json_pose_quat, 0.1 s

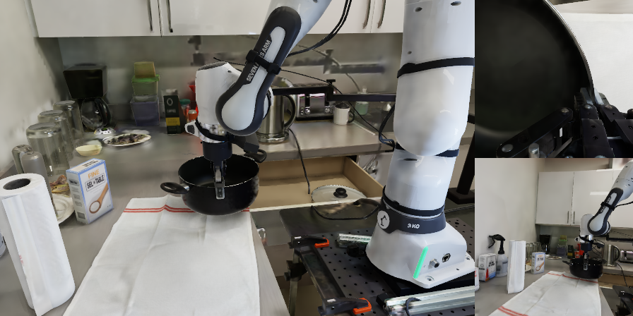R 252 372 340, 4 -3 -100, -99 12 -4, 4. Camera -520 463 795, 90 -16 -41, -18 -98 0
{"arm": {"position": [0.252, 0.372, 0.340], "rotation": [0.003, -0.662, 0.749, -0.025], "gripper": 0.004}}

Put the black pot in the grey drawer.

{"arm": {"position": [0.320, 0.315, 0.353], "rotation": [0.017, -0.681, 0.732, -0.021], "gripper": 0.000}}
